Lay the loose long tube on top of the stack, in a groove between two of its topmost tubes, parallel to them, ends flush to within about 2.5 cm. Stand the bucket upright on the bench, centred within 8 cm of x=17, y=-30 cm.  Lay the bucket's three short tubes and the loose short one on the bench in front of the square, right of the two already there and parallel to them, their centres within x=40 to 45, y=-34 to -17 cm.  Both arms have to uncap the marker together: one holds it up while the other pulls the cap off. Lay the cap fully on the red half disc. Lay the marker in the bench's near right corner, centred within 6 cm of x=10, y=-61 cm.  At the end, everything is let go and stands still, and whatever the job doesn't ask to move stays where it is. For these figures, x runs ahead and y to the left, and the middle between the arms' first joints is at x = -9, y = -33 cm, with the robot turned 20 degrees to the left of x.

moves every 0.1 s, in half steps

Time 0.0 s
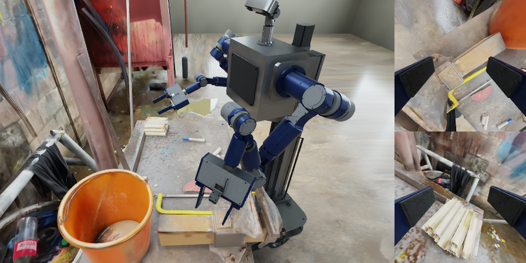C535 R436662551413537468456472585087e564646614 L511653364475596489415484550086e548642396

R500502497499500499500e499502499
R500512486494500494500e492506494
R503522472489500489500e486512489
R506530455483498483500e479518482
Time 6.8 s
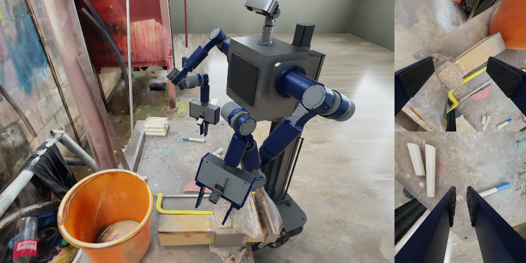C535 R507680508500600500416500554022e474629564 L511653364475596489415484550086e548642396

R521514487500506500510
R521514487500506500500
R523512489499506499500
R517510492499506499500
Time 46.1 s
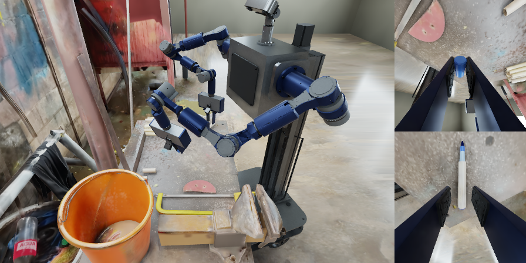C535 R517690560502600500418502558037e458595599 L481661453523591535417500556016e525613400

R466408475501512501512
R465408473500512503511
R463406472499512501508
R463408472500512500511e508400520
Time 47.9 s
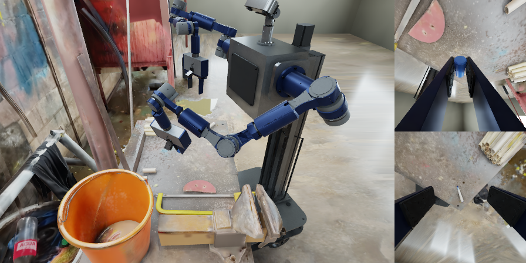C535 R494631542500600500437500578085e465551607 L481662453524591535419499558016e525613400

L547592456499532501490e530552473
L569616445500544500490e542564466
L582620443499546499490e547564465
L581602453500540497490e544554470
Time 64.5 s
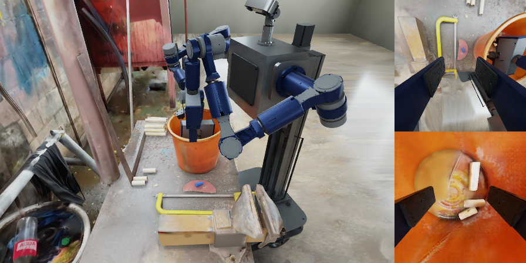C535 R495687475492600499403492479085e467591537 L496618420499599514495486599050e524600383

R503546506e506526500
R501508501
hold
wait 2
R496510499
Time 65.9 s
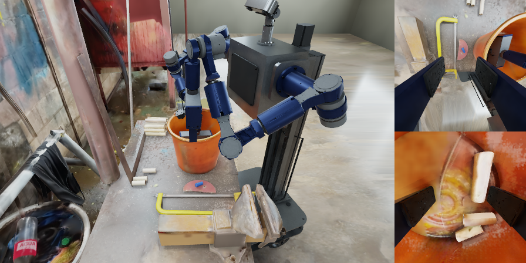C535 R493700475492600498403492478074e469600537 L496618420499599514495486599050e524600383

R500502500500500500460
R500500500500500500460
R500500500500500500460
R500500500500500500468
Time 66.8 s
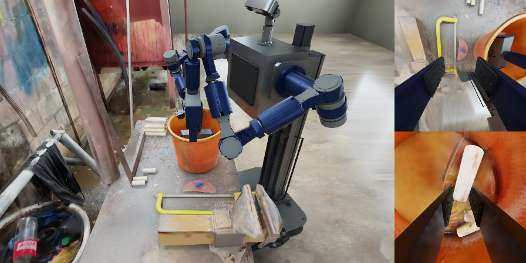C535 R494696475492600498403492477025e468597537 L496618420499599514495486599050e524600383

R503410506
R500400506
R496396504500508500490
R493398504500514500490
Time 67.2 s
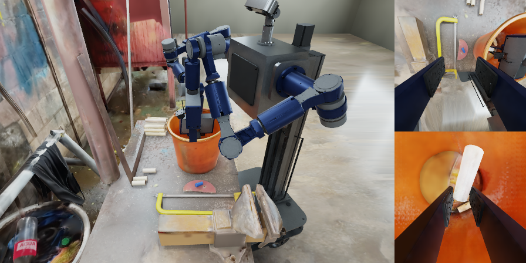C535 R494675476492600498402492481025e465585538 L496618420499599514495486599050e524600383

R492398503500518500490
R490398501499522499490
R487396501499524499490
R484396501500524500490
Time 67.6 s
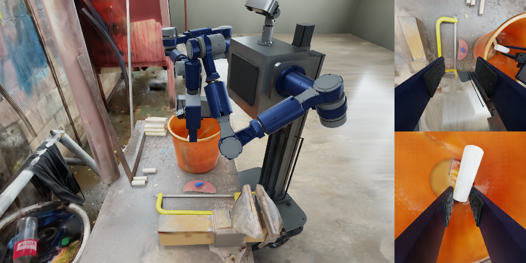C535 R492653477493600499400493498025e464573540 L496618420499599514495486599050e524600383

R466412497499528499490
R449424494499532499490
R436438493499534499490
R428450490499534499490
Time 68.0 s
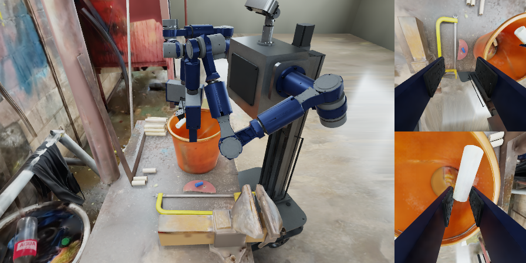C535 R481637475494600500403494522025e465565543 L496618420499599514495486599050e524600383

R426454491499534499490
R428452490499534499490
R428452490499534499490
R428454490499534499490
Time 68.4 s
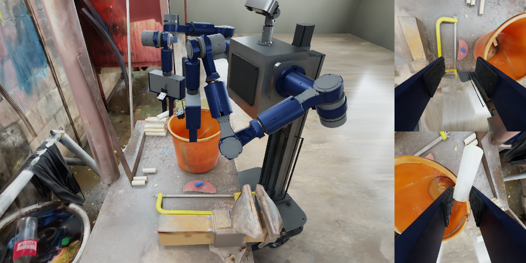C535 R464627474495600501412495547025e466560543 L496618420499599514495486599050e524600383

R428454490499534499490
R426454489499534499490
R459474496499520499490
R492492500
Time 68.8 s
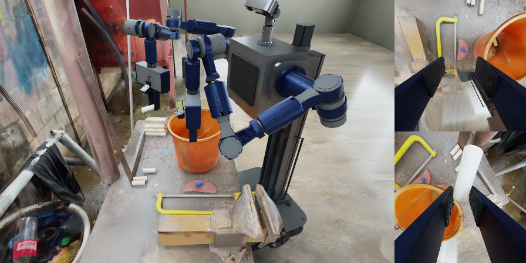C535 R452620472495600501422496562024e469555540 L496618420499599514495486599050e524600383

hold
hold
hold
R493520496500504500490e497510497
R477572486496518499490e487540499
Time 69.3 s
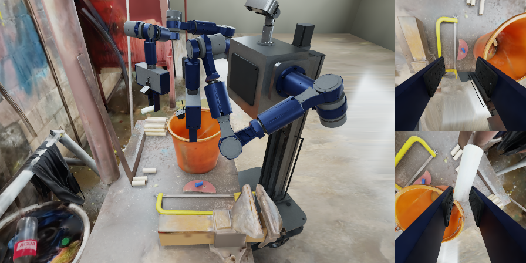C535 R451623471496600500424497565024e468559540 L496618420499599514495486599050e524600383

R463638480492534497490e477578503
R460690483490544496490e475608506
R470718490490548496490e482624510
R489726503493546496490e490628513
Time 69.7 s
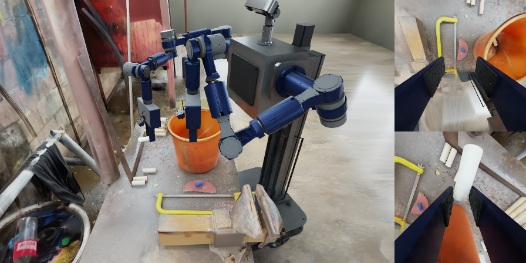C535 R445664467497600493450505586024e464579541 L496618420499599514495486599050e524600383

R507712513494542494490e501620516
R518666516494532494490e507592516
R520602514497518497490e506558511
R508538506e504522504
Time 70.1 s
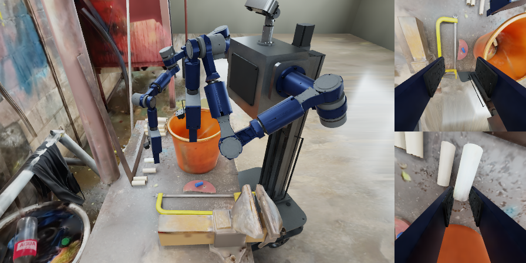C535 R447694470499600491469508595024e465597544 L496618420499599514495486599050e524600383

R501506501
hold
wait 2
R499512499
R500522500
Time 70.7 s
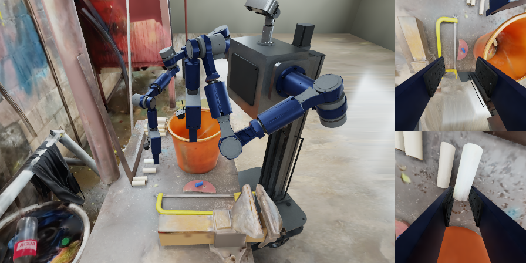C535 R446695470498600491470509595024e465598543 L496618420499599514495486599050e524600383

R500524500
R500524500
R500520500
R501516499
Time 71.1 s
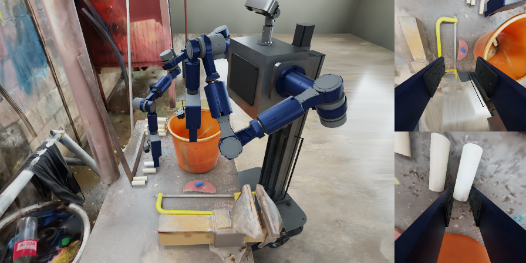C535 R446700470498600491470508595024e466600543 L496618420499599514495486599050e524600383

R501510499500498500514
R500502500500498500512
R500500500500500500505
hold
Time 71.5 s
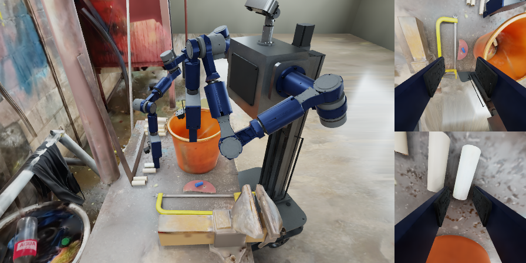C535 R446701470498600491469508595036e466600543 L496618420499599514495486599050e524600383

hold
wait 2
R500456500
R500412500501502501500
R497398500503504503500
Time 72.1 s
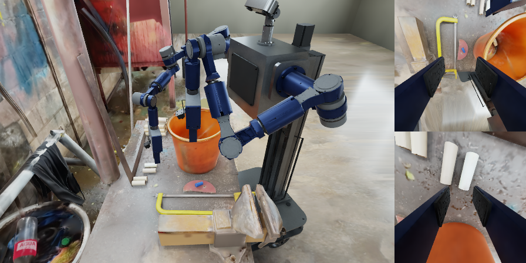C535 R448689470498600492469507595036e464595544 L496618420499599514495486599050e524600383

R499398501
R497398500503502503500
R496398501506504503500
R503398500504504501500
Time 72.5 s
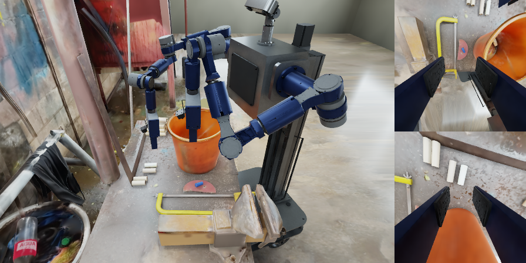C535 R447668471496600495472504596036e462582544 L496618420499599514495486599050e524600383

R504398501503504503500
R521402504503504503506
R534406509503504503506
R551416511503502503505
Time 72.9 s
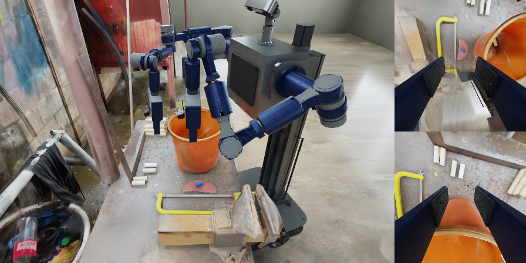C535 R453647472494600498474501597042e463571544 L496618420499599514495486599050e524600383

R564426516503502503500
R571434517503502503500
R575436518
R576436520501502501507
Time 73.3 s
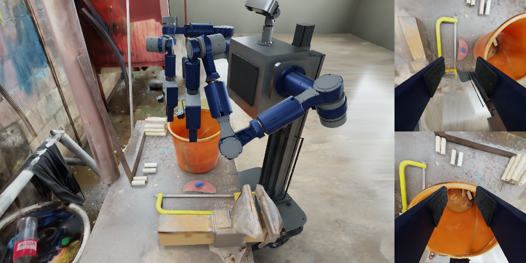C535 R469632476493600500476498597046e464562545 L496618420499599514495486599050e524600383

R574436520504504501507
R575438518504502501505
R578438518
R578436518503502503500
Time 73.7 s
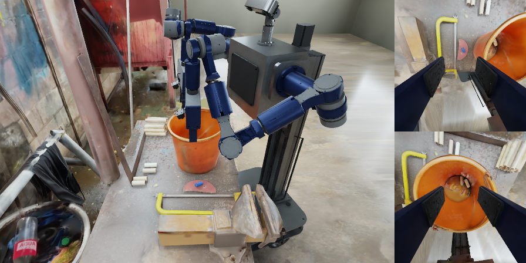C535 R485619481492600502480496598053e467554544 L496618420499599514495486599050e524600383

R575438518
R544466510
R510492501
hold
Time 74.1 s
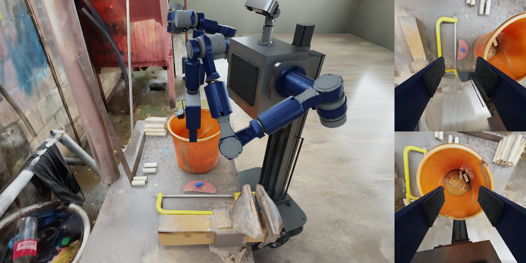C535 R493612482491600503480495598053e470550542 L496618420499599514495486599050e524600383

hold
R496518496e499506499
R489566483501506499500e493528493
R479628473501510499500e487554484
R476680473501508499500e483576483
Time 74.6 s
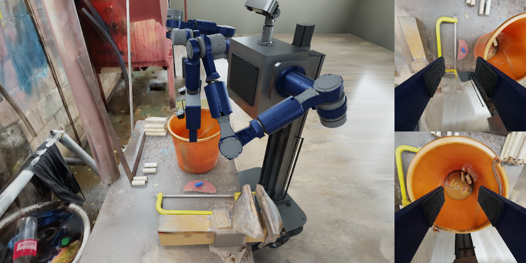C535 R489632478492600504484495599054e468557540 L496618420499599514495486599050e524600383

R479708482e486588483
R484720499e490594484
R496712513499496501500e497592486
R507686527500492503500e501582487
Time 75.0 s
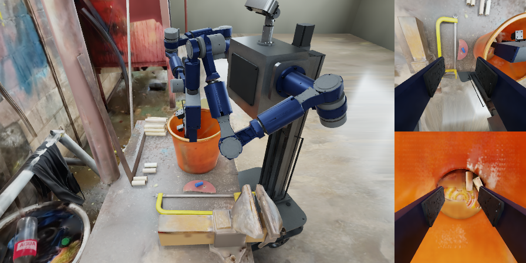C535 R486677479491600504484495599054e466575537 L496618420499599514495486599050e524600383

R511640523500492500500e506562489
R508582517500494500500e504538493
R506530508e503516497
R501506501
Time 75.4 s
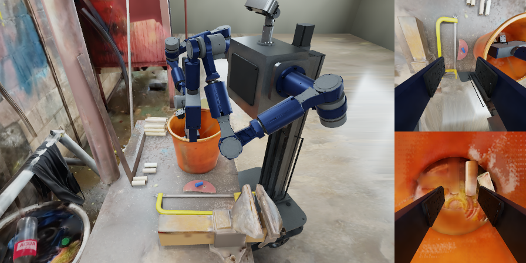C535 R488692482491599504480495598054e467583536 L496618420499599514495486599050e524600383

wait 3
R500502500
R499506501
R499510501
R499510501
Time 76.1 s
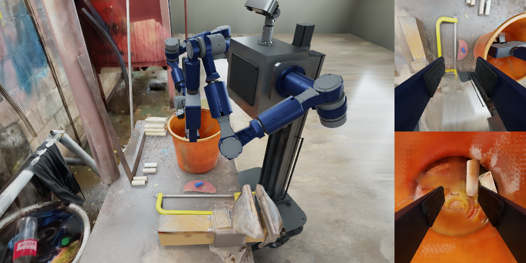C535 R488694481491600503480495598054e467584536 L496618420499599514495486599050e524600383

R499506501
R499506501
R497508503
R497508503
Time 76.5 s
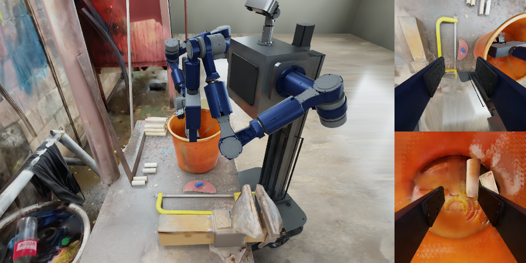C535 R488695482491600503480495598054e467585536 L496618420499599514495486599050e524600383

R496508501
R499510501
R500510500
R500508500
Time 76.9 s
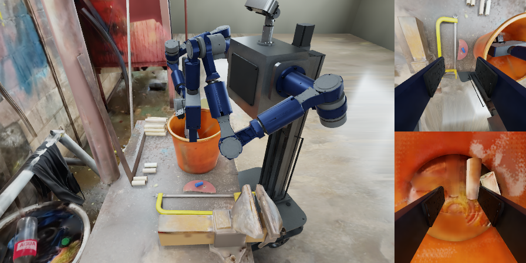C535 R487697482491600503480495598054e467586536 L496618420499599514495486599050e524600383

R500508500
R500508500
R500500500
R500500500
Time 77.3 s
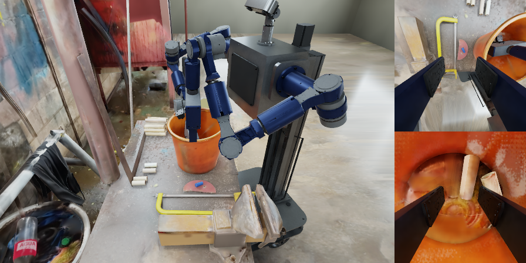C535 R487698482491600503480495598054e467587536 L496618420499599514495486599050e524600383

hold
hold
R500500494
R501502490
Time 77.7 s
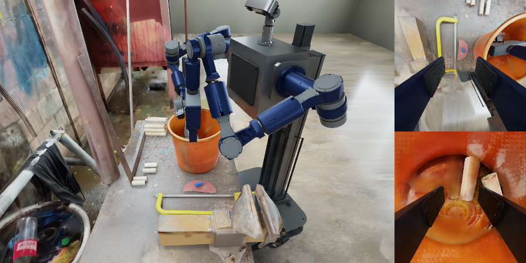C535 R487698481491600503481495598054e467587536 L496618420499599514495486599050e524600383

R504502487
R504500487
R501500493
R503500494
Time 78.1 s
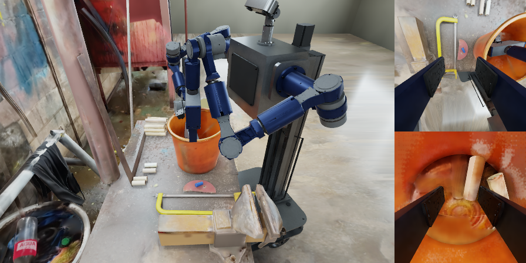C535 R487698479490599503480495598054e468588534 L496618420499599514495486599050e524600383

R503500492
R503500492
R500494500
R499488504
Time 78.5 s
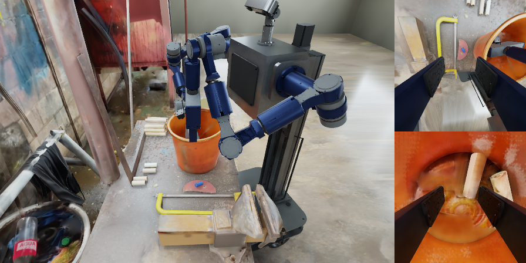C535 R489698478491600503480495598054e469588533 L496618420499599514495486599050e524600383

R499484507
R499482507
R499490504
R500498500
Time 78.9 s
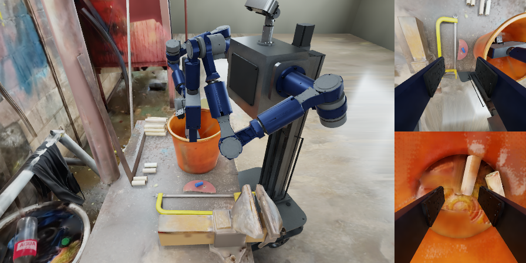C535 R489695479491600503479495598054e468586534 L496618420499599514495486599050e524600383

hold
hold
R497500508497514500487
R494502517493530499487
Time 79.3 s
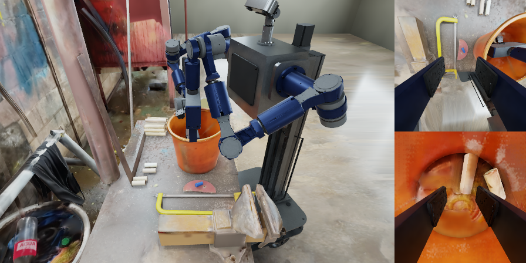C535 R489695480492600502488497599044e467586535 L496618420499599514495486599050e524600383

R493508516493526499488
R493514510494518500491
R497522506497510500500
R497526503
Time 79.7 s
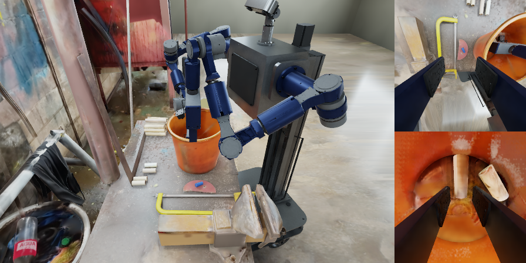C535 R487698482492600500500500600035e465587539 L496618420499599514495486599050e524600383

R497522500
R500518500
R500510500500500500466
R500504500500500500466
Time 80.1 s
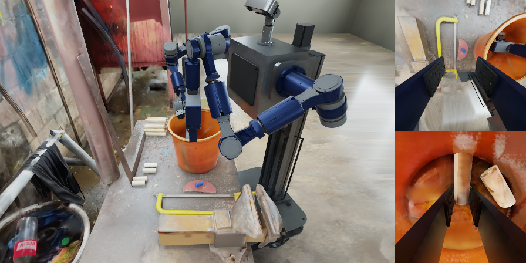C535 R486701482492600500500500600021e466589539 L496618420499599514495486599050e524600383

R500502500500500500479
R500500500500500500480
R500500500500500500480
R504466501
R508430500
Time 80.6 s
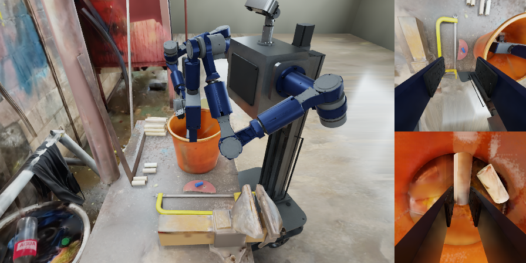C535 R488697482492600500500500600021e465586539 L496618420499599514495486599050e524600383

R507408499
R507398499
R503394497
R499394499
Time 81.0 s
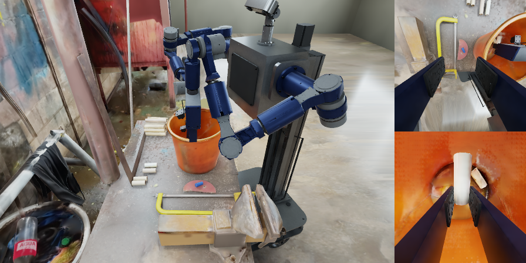C535 R489675482492600500500500600021e464572541 L496618420499599514495486599050e524600383

R497394500500498500490
R496396499
R492394497
R490396499499498501490
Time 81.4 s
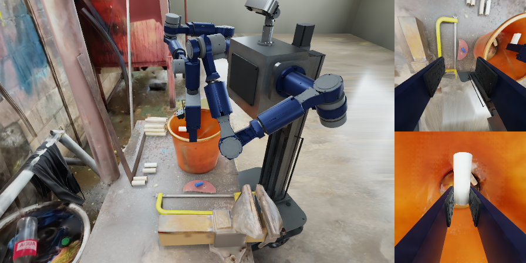C535 R488652482492600500499500600021e465559545 L496618420499599514495486599050e524600383

R466406497
R441414497500498500490
R425428496500498500490
R415440494500498500490
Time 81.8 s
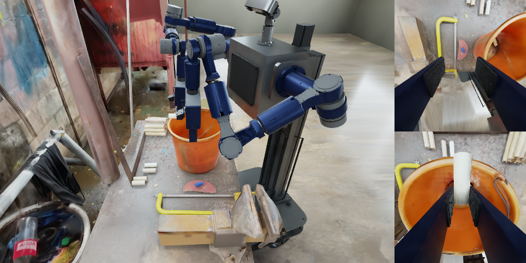C535 R475635481492600500496500600021e465551549 L496618420499599514495486599050e524600383

R412442494
R414442496500498500490
R414442496
R412442494500498500490
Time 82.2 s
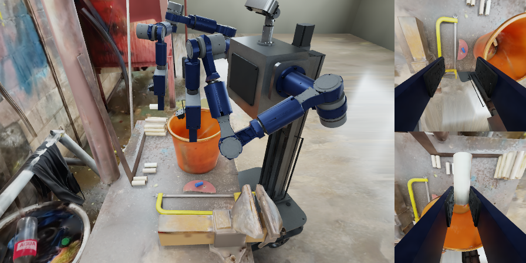C535 R455623480492600500494500600021e466549551 L496618420499599514495486599050e524600383

R451468496
R490494499
hold
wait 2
R494520497e497510497
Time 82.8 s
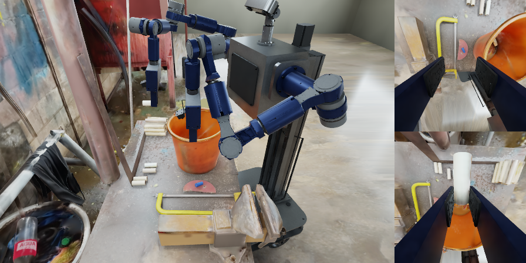C535 R451620479492600499494500600021e466549550 L496618420499599514495486599050e524600383

R480574489499502499490e487538490
R466640483499506499490e480572483
R462696487e477602477
R472724497e483618477
